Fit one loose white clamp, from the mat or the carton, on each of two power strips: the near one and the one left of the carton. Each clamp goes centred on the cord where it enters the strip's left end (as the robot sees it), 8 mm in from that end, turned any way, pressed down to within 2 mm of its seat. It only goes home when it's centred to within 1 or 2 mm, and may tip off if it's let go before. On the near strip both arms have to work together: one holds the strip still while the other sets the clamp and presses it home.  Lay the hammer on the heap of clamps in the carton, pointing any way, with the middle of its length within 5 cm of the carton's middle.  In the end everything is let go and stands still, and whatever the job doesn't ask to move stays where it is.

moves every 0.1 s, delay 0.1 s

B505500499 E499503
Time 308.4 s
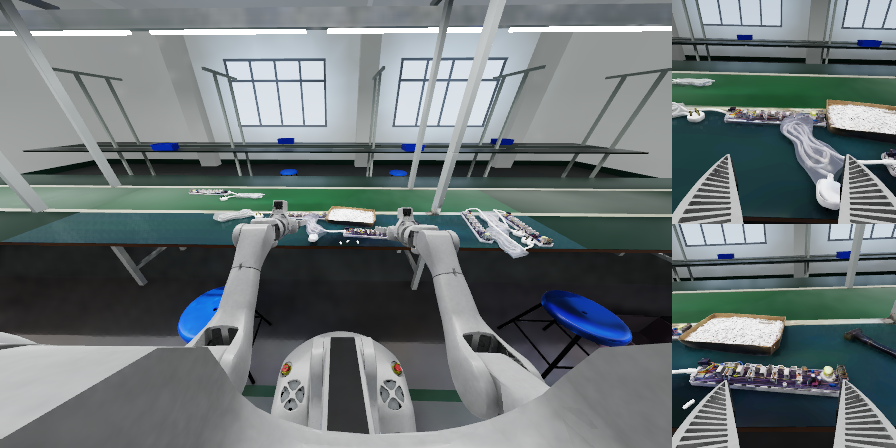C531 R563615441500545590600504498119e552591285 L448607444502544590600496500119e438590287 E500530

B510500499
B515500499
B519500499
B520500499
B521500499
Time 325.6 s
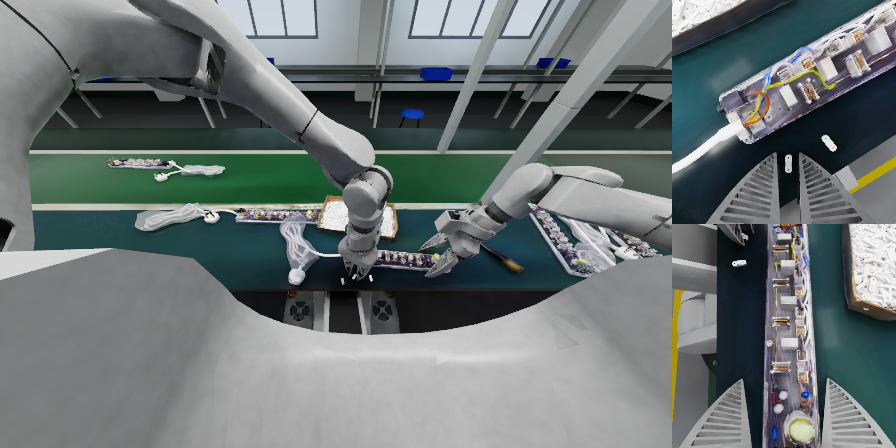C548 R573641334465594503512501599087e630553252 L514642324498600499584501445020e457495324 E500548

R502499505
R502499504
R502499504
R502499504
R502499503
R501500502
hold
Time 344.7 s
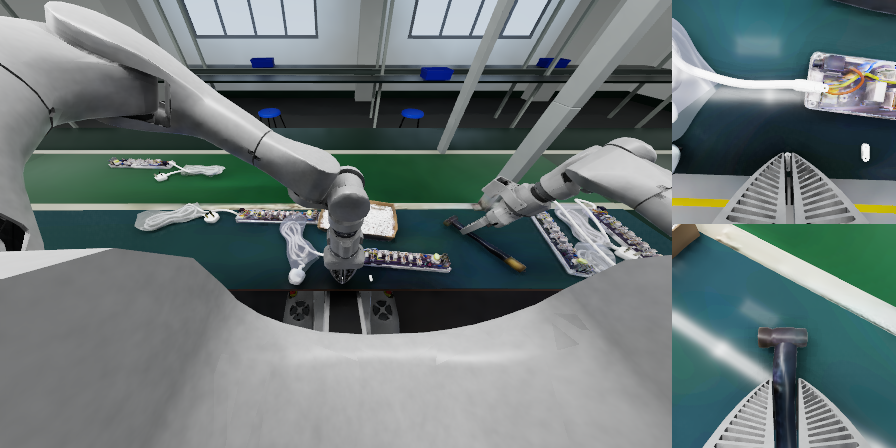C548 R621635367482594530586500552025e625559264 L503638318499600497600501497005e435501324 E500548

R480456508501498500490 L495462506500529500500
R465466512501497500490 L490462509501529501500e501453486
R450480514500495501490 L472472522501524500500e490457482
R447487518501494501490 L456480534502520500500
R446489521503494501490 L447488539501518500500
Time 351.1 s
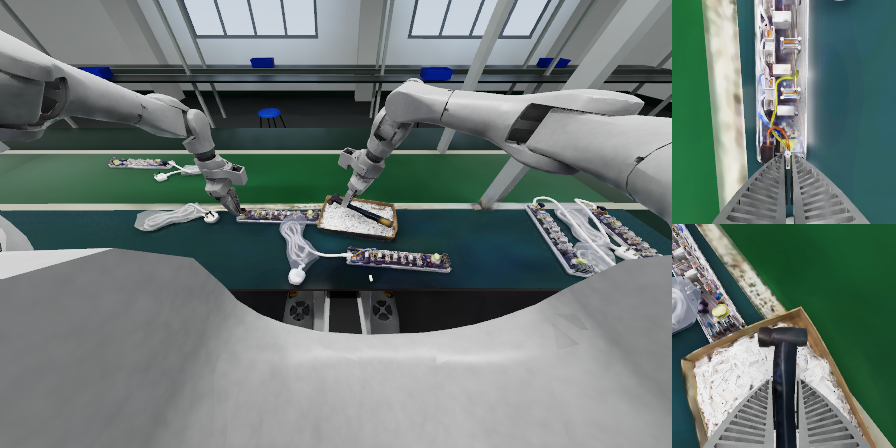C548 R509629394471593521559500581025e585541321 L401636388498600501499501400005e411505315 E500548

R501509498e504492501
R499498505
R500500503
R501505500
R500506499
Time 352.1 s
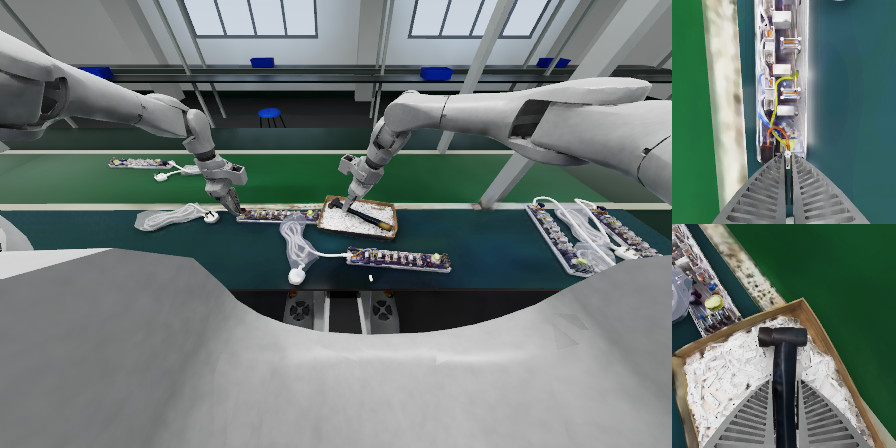C548 R509634393472594521558500581025e586539321 L401636388498600501499501400005e411505315 E500548

R500503499
R500504499
R500505499
R500506498
R500507498e501497501
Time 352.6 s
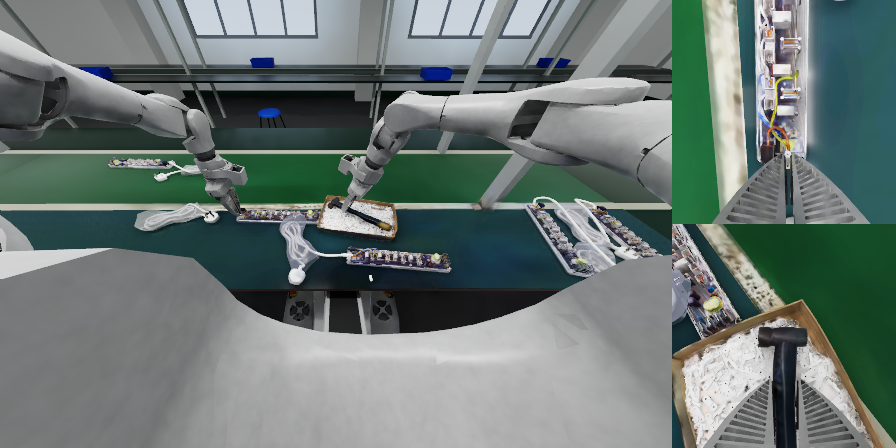C548 R509634394471593521559500581025e586539321 L401636388498600501499501400005e411505315 E500548

R500500500
R500500500500500500490
R500503499
R500502499
hold
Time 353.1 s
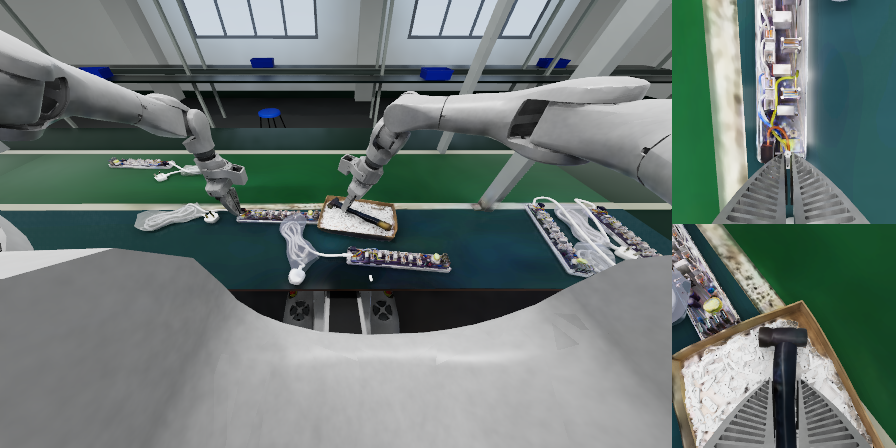C548 R508634394471593521558500581025e586538322 L401636388498600501499501400005e411505315 E500548

hold
hold
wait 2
R500500500500500500526 L499498499500500500514
R500500500500500500526 L500495499500500500506
R500491500500500500523 L500487500
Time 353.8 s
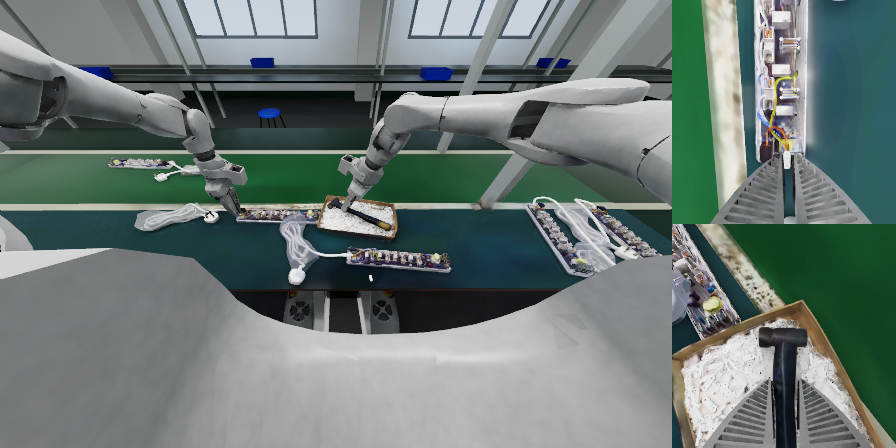C548 R508634394471593522559499581046e587537321 L401636387498600500499500400013e410503315 E500548

R501482499 L499480501
R507462496 L499465499
R513449492 L499453495
R517452492 L500453495
R519461491e520469496 L500459494
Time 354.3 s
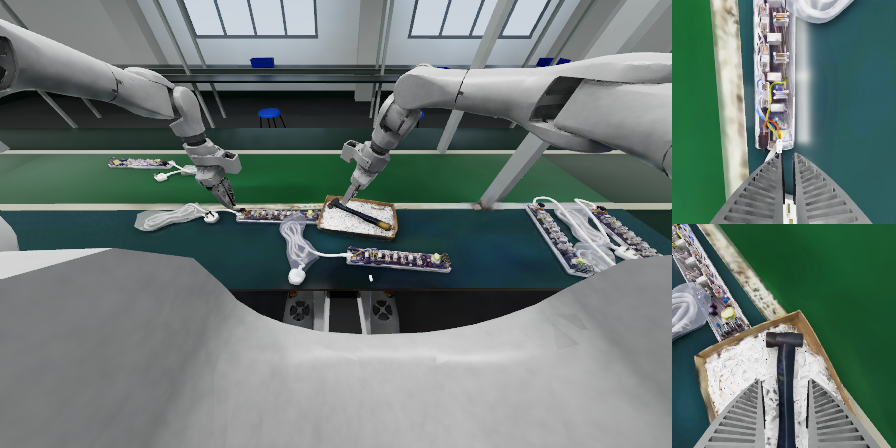C548 R512617391471593522558499581049e591531321 L400620384498600500499500400011e407494310 E500548

R514474493e516472496 L500472496
R509479500 L500482498
R504489499 L500491499
R502497498 L500496501e503495500
R501500497
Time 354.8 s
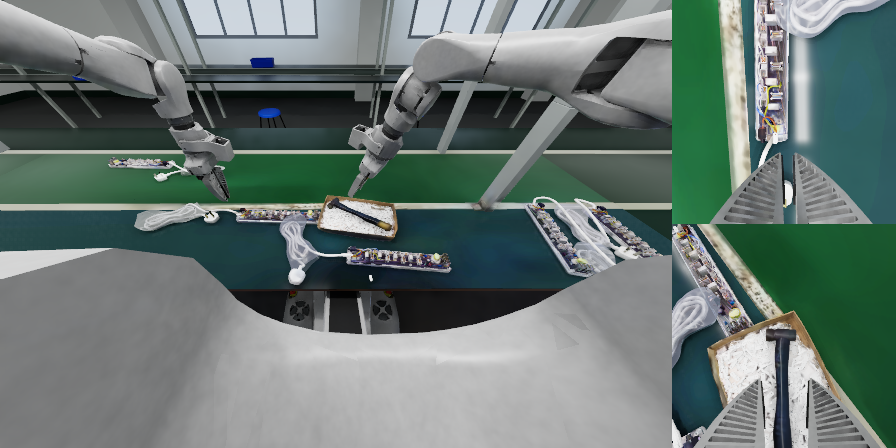C548 R516610390471593522558499581049e596523320 L400612382498600499500499400011e404488305 E500548

R501500497 L502497505
R501500497 L503498504
R501500497 L503499503
R501501498 L502499502
L501499501
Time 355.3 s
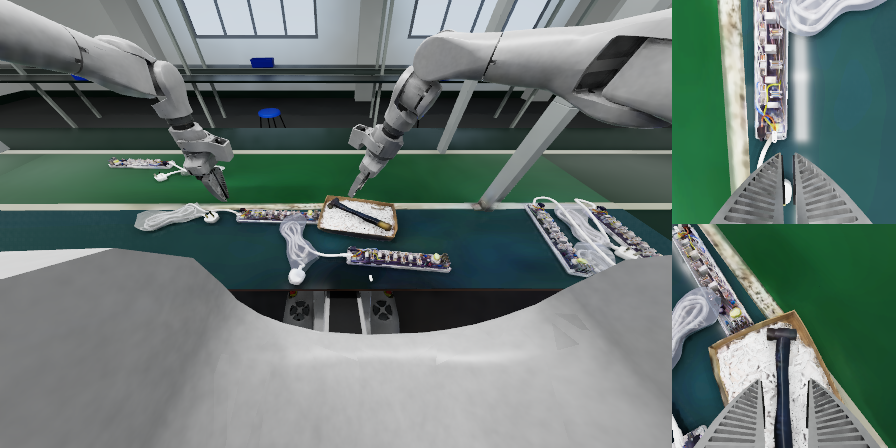C548 R516609389471593522559499581049e596523320 L400612383498600500499500400011e405487305 E500548

hold
hold
hold
hold
hold
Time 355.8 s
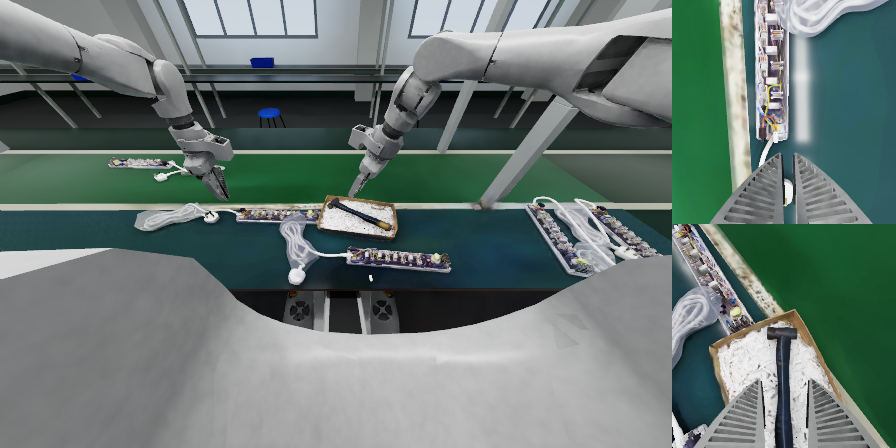C548 R516610389471593522558499581049e596523320 L400612383498600501499501400011e405487305 E500548

hold
hold
hold
hold
hold
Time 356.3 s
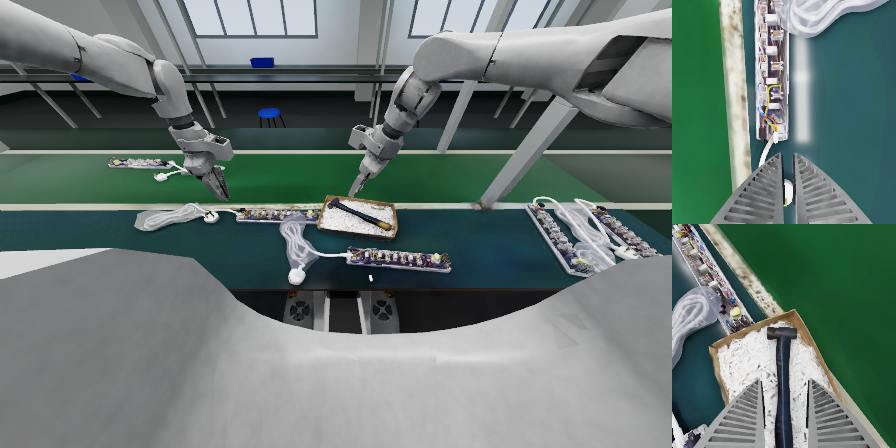C548 R516610389471593522559499581049e596523320 L400612383498600501499501400011e405487305 E500548

hold
hold
hold
hold
hold
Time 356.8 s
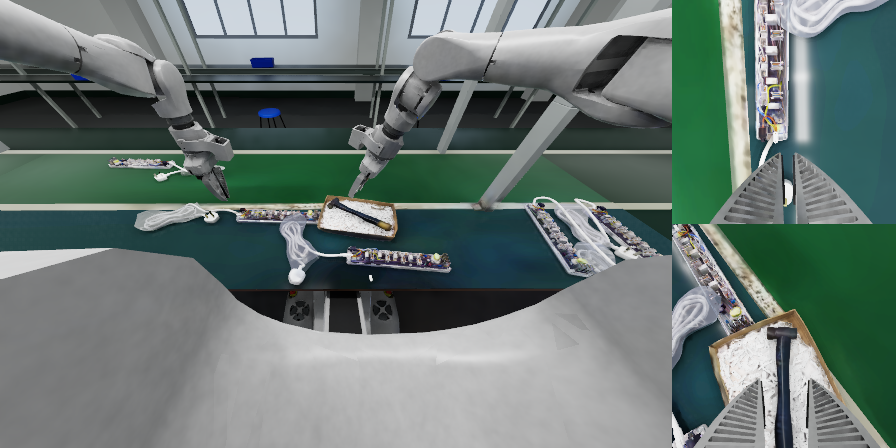C548 R516610389471593522559499581049e596523320 L400612383498600501499501400011e405487305 E500548

done
